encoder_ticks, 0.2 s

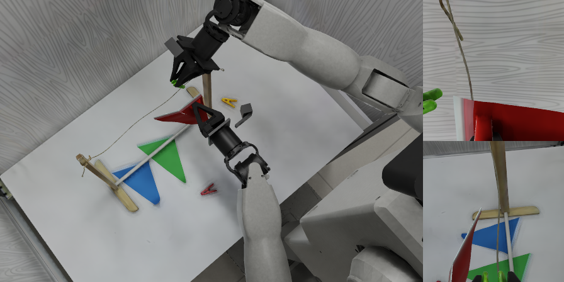R joints -30 -14 30 96 11 -45 78, 561 99 495, -3 81 -59, 100 -3 -9, 15. L joints -15 16 -28 -117 -88 31 7, 502 89 418, 100 1 -1, -1 0 -100, 9. Camera 231 261 1376, 18 -15 -97, -63 -78 0
1710,1892,2387,3142,2171,1539,2938,15,1872,2225,1733,717,1050,2404,2130,9

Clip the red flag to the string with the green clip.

1705,1906,2395,3134,2175,1534,2931,11,1890,2224,1734,717,1047,2405,2149,0
